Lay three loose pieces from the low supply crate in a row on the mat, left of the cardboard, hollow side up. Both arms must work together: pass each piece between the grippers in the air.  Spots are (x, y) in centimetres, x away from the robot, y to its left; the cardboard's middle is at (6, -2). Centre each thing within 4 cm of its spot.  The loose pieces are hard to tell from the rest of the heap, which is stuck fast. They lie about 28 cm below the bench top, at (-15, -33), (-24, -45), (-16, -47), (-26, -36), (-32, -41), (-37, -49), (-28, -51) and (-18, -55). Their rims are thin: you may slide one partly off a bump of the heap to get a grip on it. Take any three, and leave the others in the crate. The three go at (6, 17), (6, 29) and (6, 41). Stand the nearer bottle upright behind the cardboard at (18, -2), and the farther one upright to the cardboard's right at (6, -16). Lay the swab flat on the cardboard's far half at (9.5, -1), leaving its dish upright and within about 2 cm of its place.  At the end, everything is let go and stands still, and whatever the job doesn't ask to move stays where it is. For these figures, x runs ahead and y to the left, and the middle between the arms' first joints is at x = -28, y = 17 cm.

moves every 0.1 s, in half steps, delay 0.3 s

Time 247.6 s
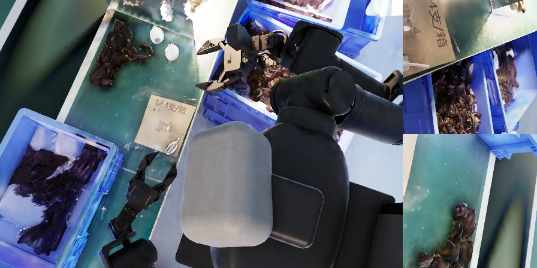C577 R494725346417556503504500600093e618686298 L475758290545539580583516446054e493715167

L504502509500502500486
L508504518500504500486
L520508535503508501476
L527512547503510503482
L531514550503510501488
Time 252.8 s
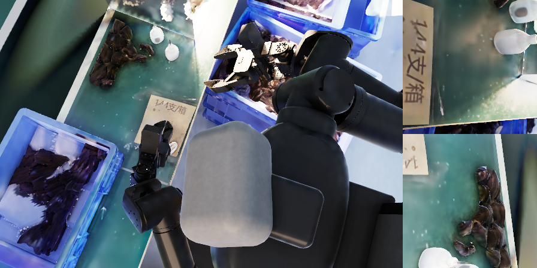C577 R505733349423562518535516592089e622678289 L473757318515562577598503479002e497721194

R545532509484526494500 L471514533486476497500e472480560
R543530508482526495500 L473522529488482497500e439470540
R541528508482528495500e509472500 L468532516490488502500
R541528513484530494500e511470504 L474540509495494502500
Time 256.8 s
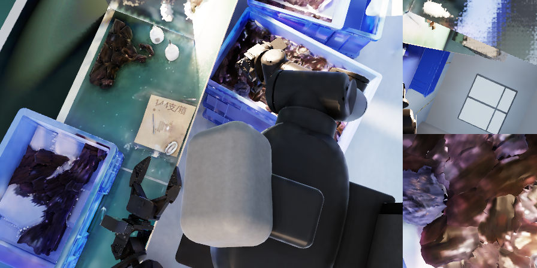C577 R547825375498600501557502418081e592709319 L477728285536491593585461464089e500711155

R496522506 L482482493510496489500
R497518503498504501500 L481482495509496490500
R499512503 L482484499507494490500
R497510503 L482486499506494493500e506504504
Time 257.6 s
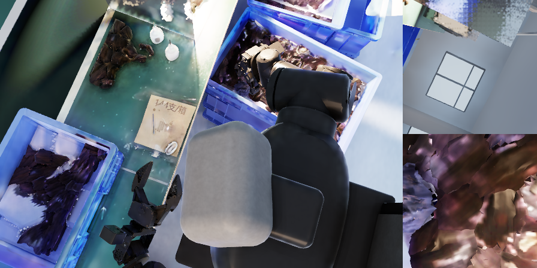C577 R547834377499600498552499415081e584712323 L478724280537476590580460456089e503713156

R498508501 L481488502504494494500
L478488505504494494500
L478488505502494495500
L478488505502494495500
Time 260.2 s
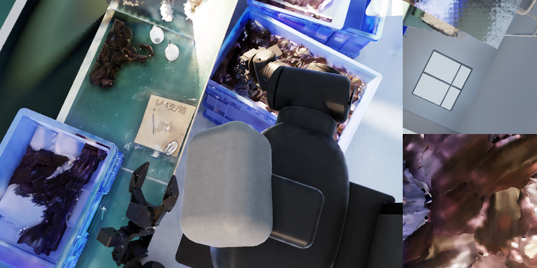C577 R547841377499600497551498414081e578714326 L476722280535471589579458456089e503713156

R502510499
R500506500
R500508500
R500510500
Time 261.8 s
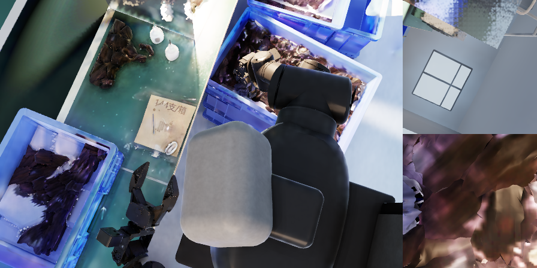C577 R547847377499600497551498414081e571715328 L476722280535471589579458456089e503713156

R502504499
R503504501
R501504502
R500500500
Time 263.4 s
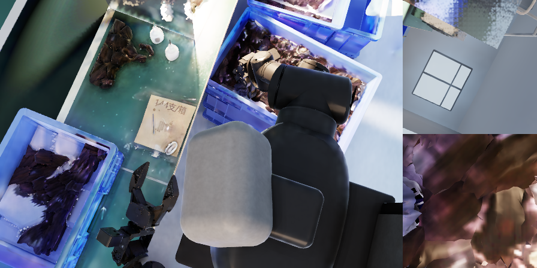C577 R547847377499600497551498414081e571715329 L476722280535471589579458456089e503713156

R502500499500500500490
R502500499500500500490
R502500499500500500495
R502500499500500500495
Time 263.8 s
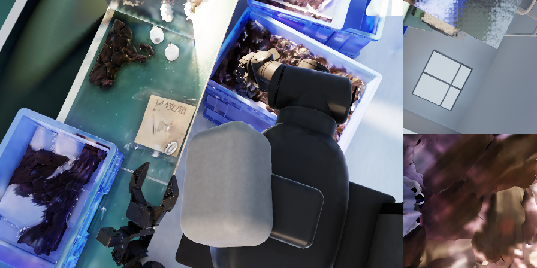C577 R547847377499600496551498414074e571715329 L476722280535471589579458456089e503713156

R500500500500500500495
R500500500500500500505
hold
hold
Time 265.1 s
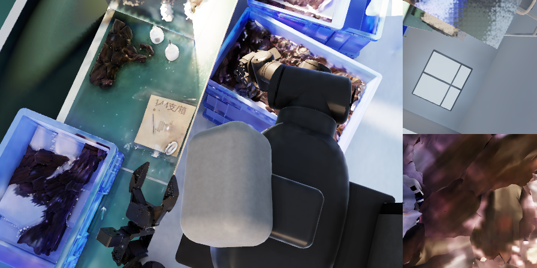C577 R547845377499600496551497414074e574714327 L476722280535471589579458456089e503713156

R495404483497488519490
R499404478496484521490
R499406477498482525490
R501410473497480528490
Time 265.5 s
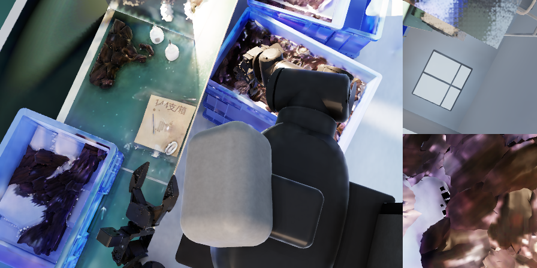C577 R545832374492599494555500417074e587711322 L476722280535471589579458456089e503713156

R501412471495480528490
R501412473497480528490
R499412477498480529490
R500412474497478528490
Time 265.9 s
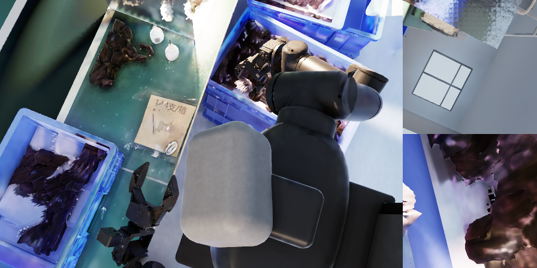C577 R543813367473596488565509425074e602702318 L476722280535471589579458456089e503713156

R500412474497478528490
R497412473495480528490
R500416474495480528490
R500416474497480528490
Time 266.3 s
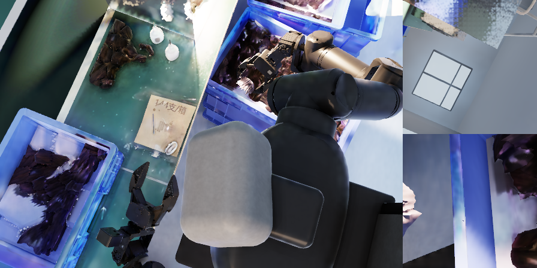C577 R542794361455587479573522435074e611693317 L476722280535471589579458456089e503713156

R497416473497480528490
R487422466497480528490
R479428461497480528490
R458436449495480528490
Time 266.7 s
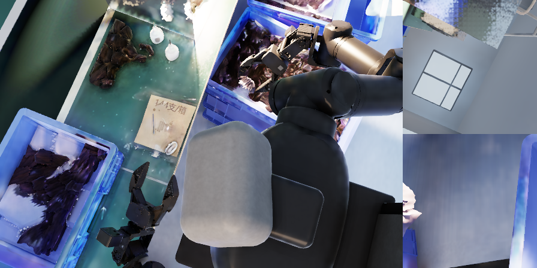C577 R540776354441574468576536446074e615686319 L476722280535471589579458456089e503713156

R445444439494480527490
R440452439495482524490e498492520
R445460450496484521490e498490525
R458468449496484517490
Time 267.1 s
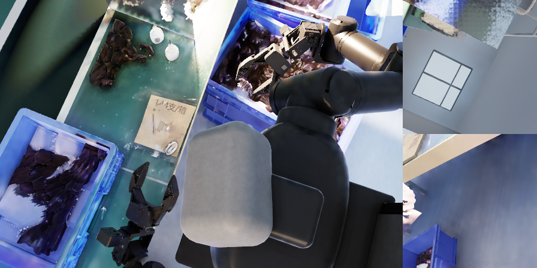C577 R534761344433560456574550455074e616683322 L476722280535471589579458456089e503713156

R472482466499490512490
R466476467499492513490e496494517
R458470459498490516490e494492522
R457466447496484517490
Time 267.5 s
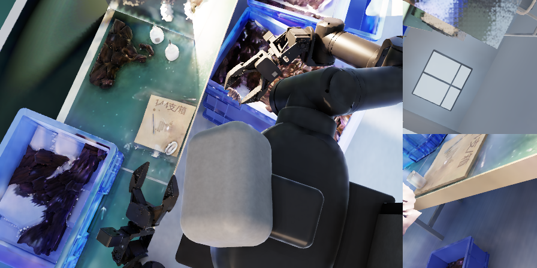C577 R524754334430549448571559461074e615683325 L476722280535471589579458456089e503713156

R472478466499490512490
R467476469499490513490
R458470459498488516490e487502525
R450462450497486519490e483502531
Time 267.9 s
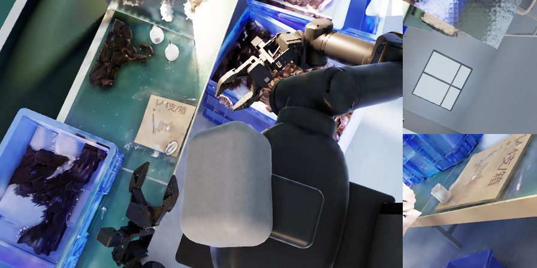C577 R517748327429541442567565464074e614683328 L476722280535471589579458456089e503713156

R472478466499488512490
R472478466499490512490
R460472459498488516490
R450462450496486521490e475518522
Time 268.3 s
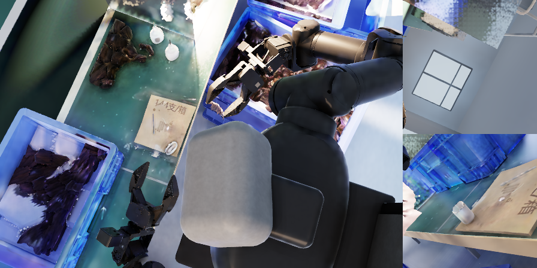C577 R509743319430532437562571468074e611685331 L476722280535471589579458456089e503713156

R467474469497492514490e482504523
R471476469499490512490
R462470458498488516490
R452460451498486520490
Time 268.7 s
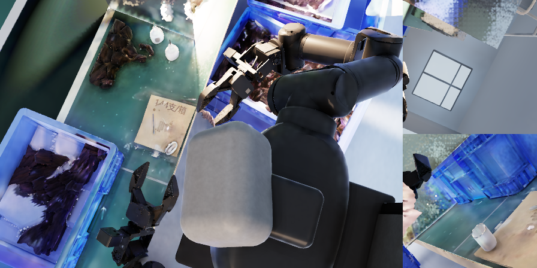C577 R502737312431524431556577470074e607688334 L476722280535471589579458456089e503713156

R469472468499490513490e477512517
R469472468499490513490e476510519
R461468460498488516490
R454460455497488519490
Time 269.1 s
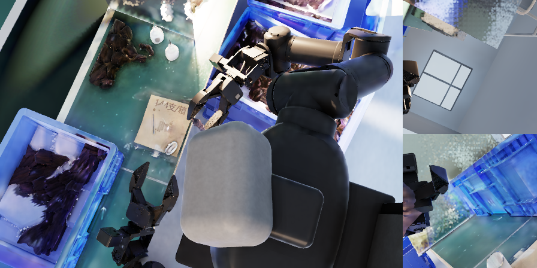C577 R495732304435516426550582473074e602692336 L476722280535471589579458456089e503713156

R467472471499492512490
R463466466497490514490
R451456452497486519490
R456460460499488518490
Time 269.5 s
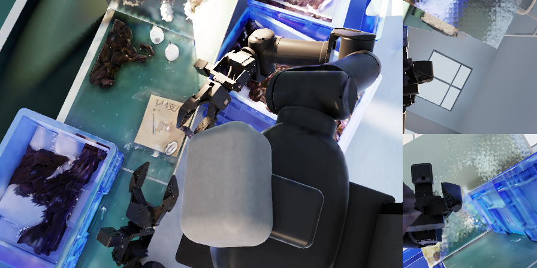C577 R488726297439509421544586475074e596696339 L476722280535471589579458456089e503713156

R470474472499492513490
R485488487501496506490e482504510
R494494496e494496511
hold
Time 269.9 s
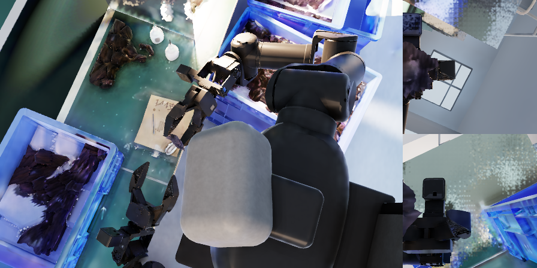C577 R480720290444501417537590477074e589701340 L476722280535471589579458456089e503713156

hold
hold
hold
hold
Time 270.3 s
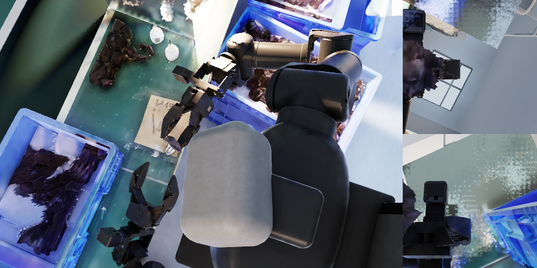C577 R479719289445500417536591477074e587701341 L476722280535471589579458456089e503713157

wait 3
L505498511
L509496520
L522490541
L529486551
L522486536
L517488530
L516490532
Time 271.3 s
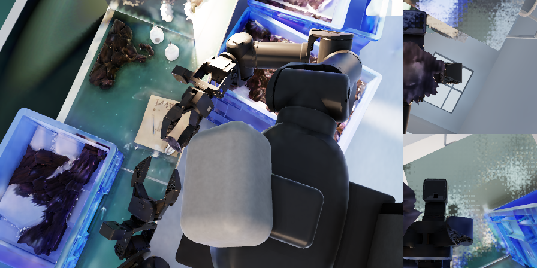C577 R479719289445501416536591477074e587701341 L478721285534472590580458457089e504714159

L519488533
L511492521
L509492516
L507492516
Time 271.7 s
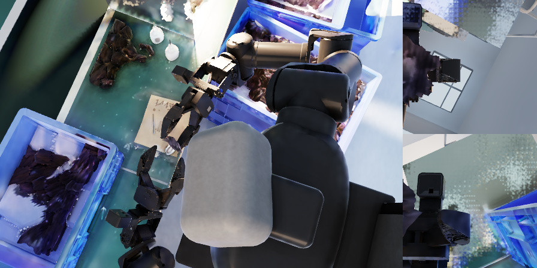C577 R479719289445501416536591477074e587701341 L481720292534472590579458456089e504716162

L510492518
L509492516
L508494514
L506494515
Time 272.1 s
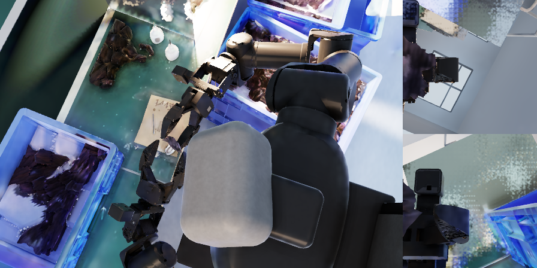C577 R479719289445501416536591477074e587701341 L483719295534472590579458456089e504717164

L506494515
L505494511
L504496505
L503498501
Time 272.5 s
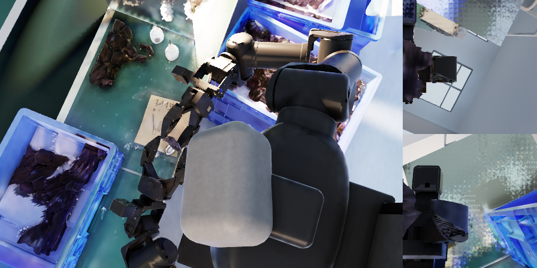C577 R479719289445501416536591477074e587701341 L484718297534472589579458456089e504718166

L503498501500500500495
L503498501500500500495
L503500501500500500490
L503502501500500500490
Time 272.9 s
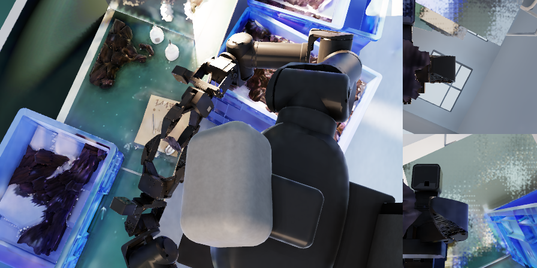C577 R479719289445501416536591477074e587701341 L484717298534472589579458456088e504718167

L501500502500500500490
L500500500500500500490
L500500500500500500490
L500500500500500500490
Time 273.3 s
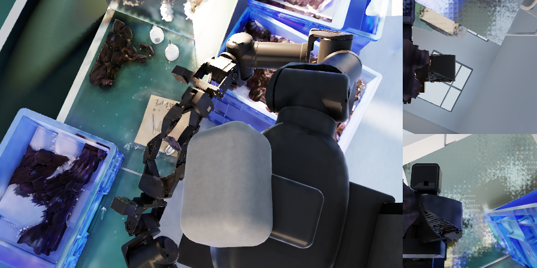C577 R479719289445501416536591477074e587701341 L484717298535472589579458456078e504718167

L502498499500500500490
L502498499500500500490
L503498501500500500495
L503498501500502500495
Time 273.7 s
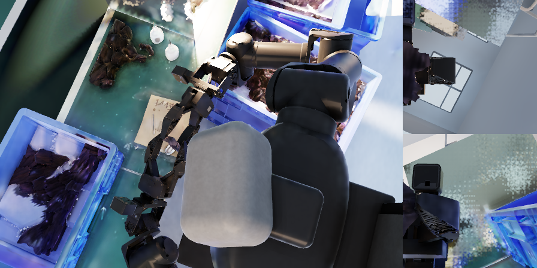C577 R479718289445500416535591477074e587701342 L484717298534472590580458456070e504718167

L503498501500502500495
L502500499500500500505
L502500499
L502498499
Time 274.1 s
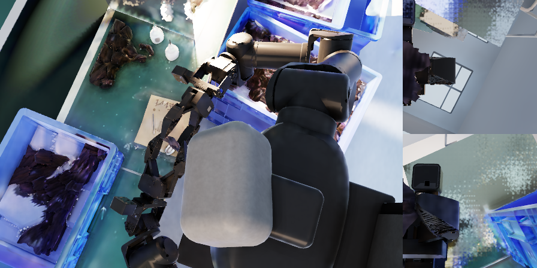C577 R479718289445500416535591477074e587701342 L484717298534472590580458457070e504718167

L502498499
hold
R500502500499500498518
R500502500499500498518
R500502500500500500514
R500498500498500501506
hold
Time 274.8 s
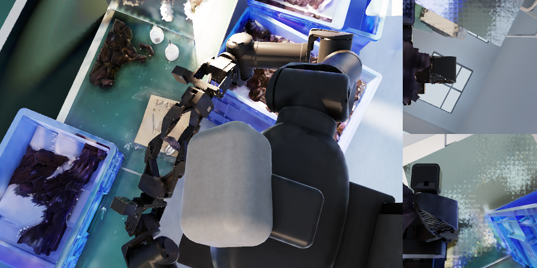C577 R479719289445500416536590477080e587701342 L484717298534472590580458456070e504718166

hold
hold
hold
hold
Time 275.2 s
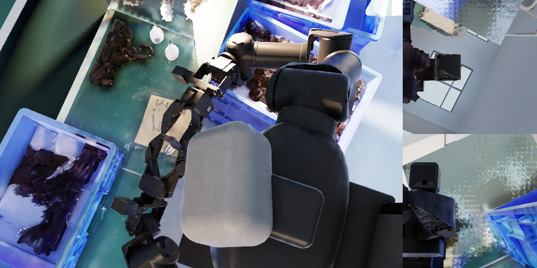C577 R479719289445500416536590477091e587701342 L484717298534472590579458456070e504718166

hold
R506500508
R512502519
R529512536507504495500 L497504493
R543520549509506490500 L494506485
R531514532506504493500 L495506489
R528518525508504492500 L490512482495498502500
R536524528510506489500e540460507 L485520471488496503500
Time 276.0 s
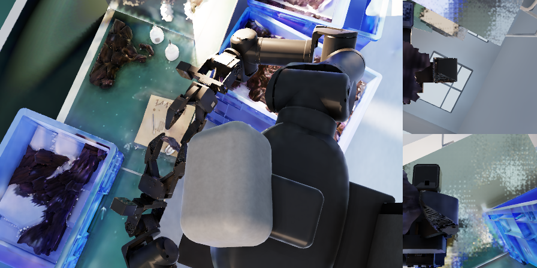C577 R482719294444502417537590477091e589699342 L484717297534472590580458456070e504717166

R543530534513508485493e545452504 L477528468479490507500
R545530533513508485493 L478532470473488512500
R545532533512508484487 L479532472469488514500
R544534535512510484490 L477532473468486512500
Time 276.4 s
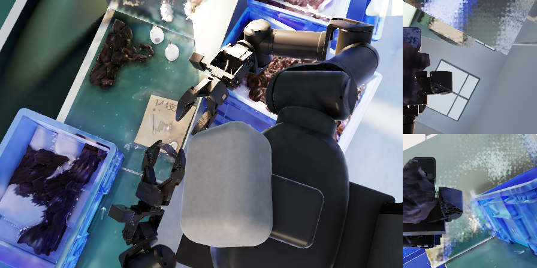C577 R489723300441510420541589481090e596692343 L481721293532479592581456462070e504715161

R544532535511510486486 L480530474469486514500
R545534537511510486490 L480532474469486514500
R543534538513508485487 L480530474468486512500
R541536539512508484491 L481530476468488512500
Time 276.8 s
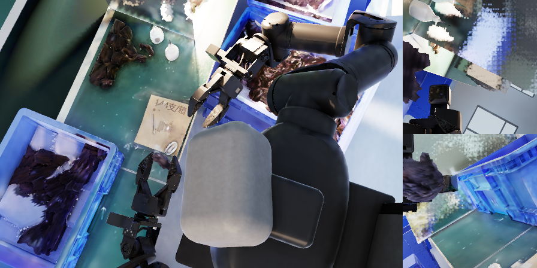C577 R497729307437523426549586485077e604685341 L475729288522503597588456482070e502709151

R542536541511508486487 L481528476471488513500
R544536540511508486490 L477528477471486513500e497492493
R543538542512510484486e522472490 L479528477468486512500e496500502
R543536542513510485490e520472491 L478526479470486511500
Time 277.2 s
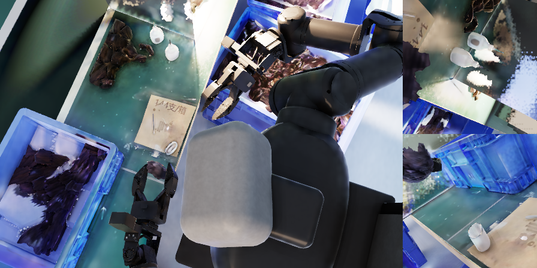C577 R505736315436535432557582489063e610680338 L470738282510529595592462502070e500704145

R544534540511508486487 L477522482471488513500
R542536541511508486491 L477524482471488513500
R543538542512510484487 L476522484471486513500
R543536542512510484490 L480526485471486513500
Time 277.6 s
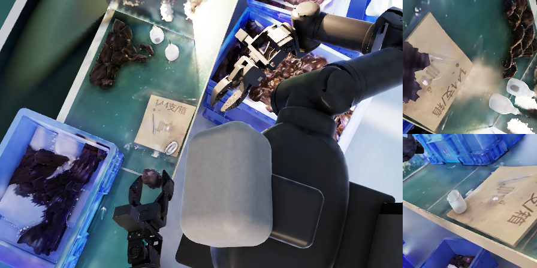C577 R513743323435547440564577491048e614676335 L465746276497552585594472520070e499704145

R544534540511508486486 L482526493474488511500
R543536542511508486490 L481530497476490510500
R543536542511510486487 L481538512482492508500
R543534542513510485491 L484548524486494504500
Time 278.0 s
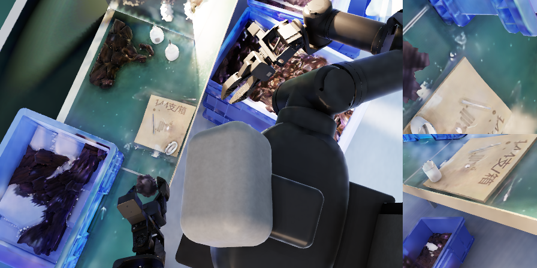C577 R521750332437558448570571493034e617673333 L459754270482570569593488536070e497709152

R542536541512510484491 L491552530490496502500
R542534541511508484494 L492552532495498502500
R541536539511508486494 L496540526e480500515
R542536541513510485500 L500532515497500499500e482498508
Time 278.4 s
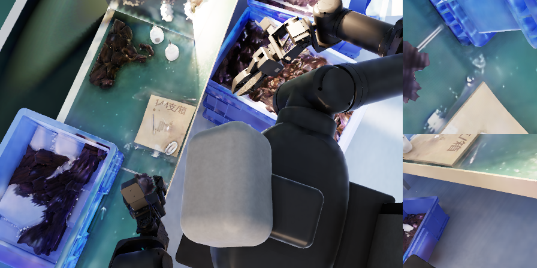C577 R529757340440568458577564494020e619672330 L455763272474577558591498542070e496714163

R538536538513510485500e507490490 L498520505
R537538534511508484500e506492493 L502510504
R534538529511508484500 L502502504
R531540532513510485500
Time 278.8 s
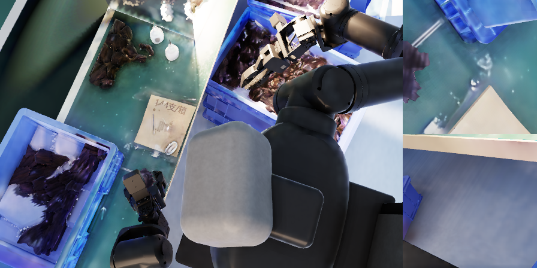C577 R537764349445577468582557493014e620671327 L454771275473579556590500544070e494715166

R527538527511508486500 L501500502500502500520
R525538526511508486500 L501500502500502500520
R525542526513508485500 L498498501501500502516
R524540525513508485500 L500500500500500500507
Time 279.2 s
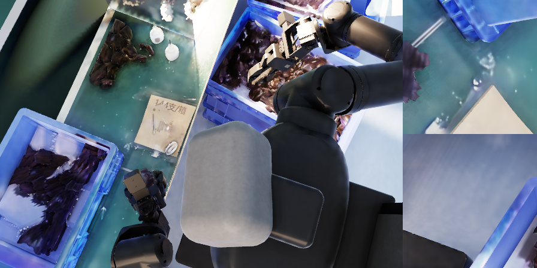C577 R544773356452585478587548492014e621671324 L454772276473579556590500543071e493715166

R522540525511510486500 L505490496502502499500
R522540525511510486500 L507478495505502498500
R524540525511508486500 L506456484512504497500
R522540525511508486500 L509438476518506496500e493466435
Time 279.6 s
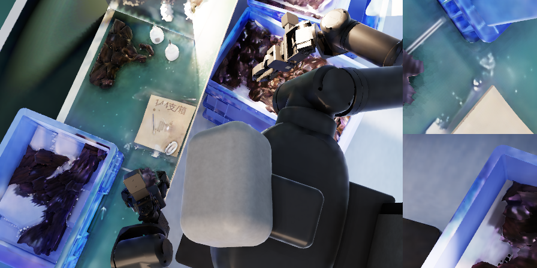C577 R550781362460591490592539490014e621674321 L454771276474579556590500543089e493714165

R513524514508506492500 L500460480511504500500e493474453
R513524514508506492500 L505460482512506497495
R521534523511508486500 L519440488523510492495
R522540525511508486500 L516438486528510494490
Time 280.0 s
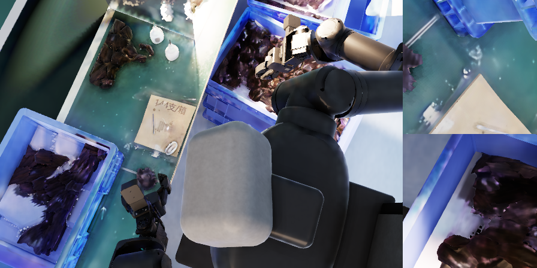C577 R555789367469595499594531487014e620678319 L456763273478574563592494540089e493710157

R524540525511508486500 L522450490529512492490
R525540526511510486500 L526458495530514489490
R524542525511510486500 L523460497531514491490
R525542526512510484500 L522464495531512491490
